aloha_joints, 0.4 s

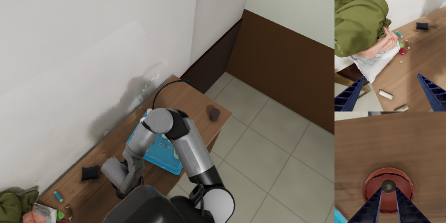R joints -115 -45 105 -119 84 -56 5, 276 -55 35, -6 -1 -100, 0 100 -1, 29. L joints 65 51 68 -131 125 53 137, 245 402 204, 73 -35 -59, -43 -90 0, 103. Camera 25 -61 1063, 37 -34 -87, -70 -71 -2
[1.130, 0.894, 1.193, -2.280, 2.190, 0.920, 2.396, 1.00, -2.010, -0.786, 1.837, -2.076, 1.462, -0.984, 0.086, 0.28]

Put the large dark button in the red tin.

[1.130, 0.894, 1.193, -2.280, 2.190, 0.920, 2.396, 1.00, -1.997, -0.772, 1.853, -2.074, 1.487, -0.966, 0.100, 0.22]
